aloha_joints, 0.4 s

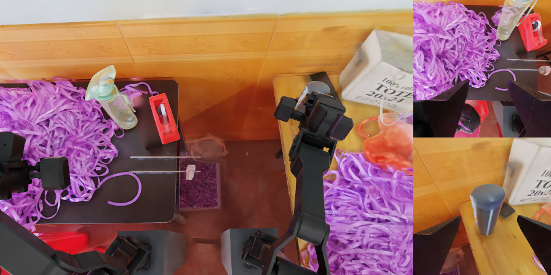R joints -23 81 46 5 0 0, 386 -332 159, 80 -34 -50, -40 -92 0, 84. L joints 54 76 90 -87 21 49, 194 328 259, 44 0 -90, 3 -100 1, 56. Camera 42 -37 815, 36 0 -93, -2 -100 -1
[0.948, 1.333, 1.563, -1.521, 0.371, 0.862, 0.65, -0.410, 1.409, 0.803, 0.084, -0.001, -0.002, 0.98]

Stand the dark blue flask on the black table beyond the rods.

[0.948, 1.333, 1.563, -1.521, 0.371, 0.862, 0.66, -0.410, 1.513, 0.755, 0.303, -0.001, -0.002, 0.98]
